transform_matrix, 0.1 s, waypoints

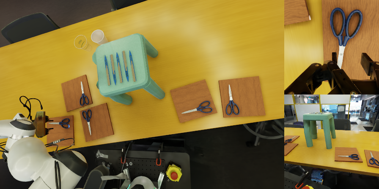R 349 607 91, 0 1 -100, -99 -12 0, 42. Camera 452 -196 965, 11 22 -97, 3 -98 -22
matrix: 0.120 -0.993 -0.002 0.349 -0.993 -0.120 0.012 0.607 -0.012 0.001 -1.000 0.091; gripper: 0.042

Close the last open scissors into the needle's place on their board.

matrix: 0.136 -0.991 0.000 0.331 -0.991 -0.136 -0.004 0.572 0.004 0.000 -1.000 0.157
